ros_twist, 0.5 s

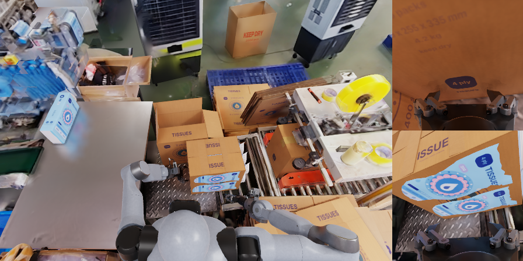R 337 -220 283, 51 44 -74, 11 -88 -46, 90. L 563 47 70, 30 -57 -77, -95 -13 -28, 90. Camera -114 -41 1619, 57 2 -82, 2 -100 -1

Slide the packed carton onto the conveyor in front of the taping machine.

right_twist: {linear: {x: 0.000, y: 0.000, z: 0.000}, angular: {x: 0.00, y: 0.00, z: 0.00}}
right_gripper: {position: 0.090}
left_twist: {linear: {x: 0.001, y: -0.025, z: 0.007}, angular: {x: -0.03, y: -0.02, z: -0.01}}
left_gripper: {position: 0.090}
